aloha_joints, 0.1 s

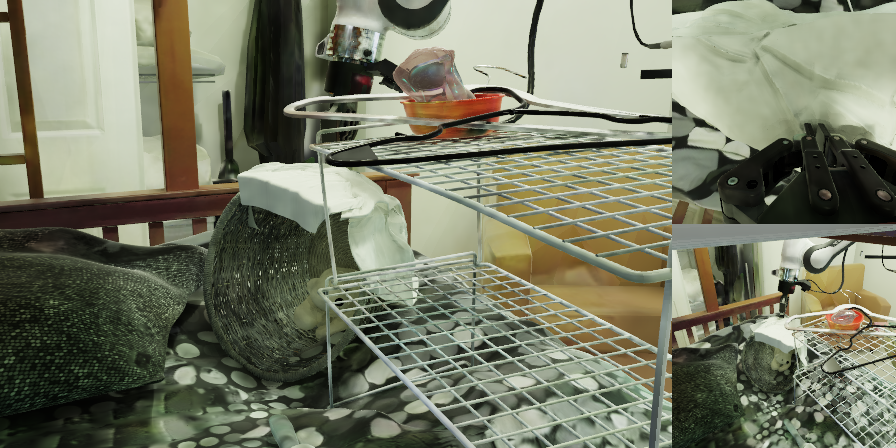R joints 12 25 1 -96 9 133 7, 694 186 265, 14 15 -98, -2 99 15, 9. Camera 303 1201 426, 35 -91 -23, -94 -35 0
[0.213, 0.445, 0.022, -1.674, 0.148, 2.320, 0.120, 0.10]

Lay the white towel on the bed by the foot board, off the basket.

[0.205, 0.388, 0.017, -1.630, 0.144, 2.212, 0.119, 0.00]
